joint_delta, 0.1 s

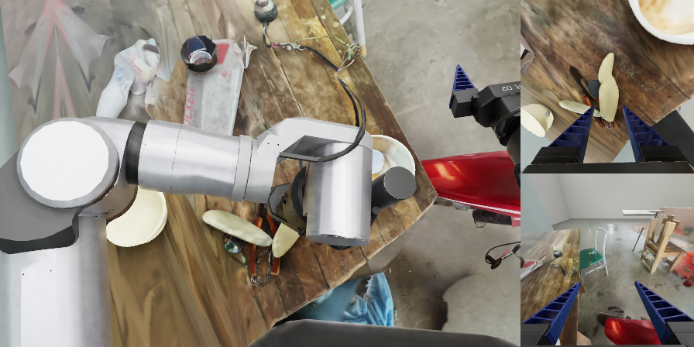R joints -25 -15 -9 -128 -16 71 -87, 542 -230 191, 96 12 -27, 13 -99 1, 103. L joints -108 38 -91 -105 93 87 24, 325 78 51, 13 26 -96, -42 -86 -29, 55. Camera 144 -2 714, 38 20 -90, 8 -98 -18

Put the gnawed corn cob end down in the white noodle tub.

L520497483501476482499501
